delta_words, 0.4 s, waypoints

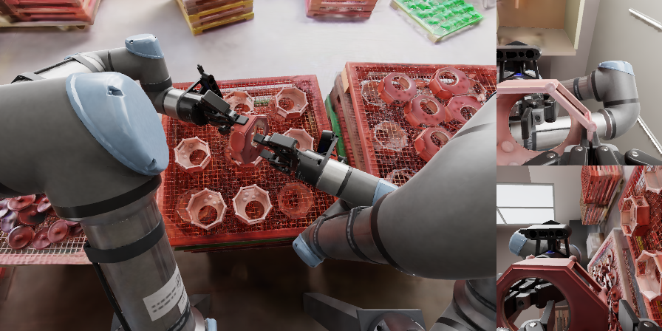R 29 525 282, -86 13 49, 11 99 -7, 63. L -10 439 293, 83 -31 -47, -27 -95 16, 5. Camera 762, 1 92 39, 100 -1 0

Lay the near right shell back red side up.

R down 1 tipaway 0 close 57 L right 0 tipaway 0 open 15
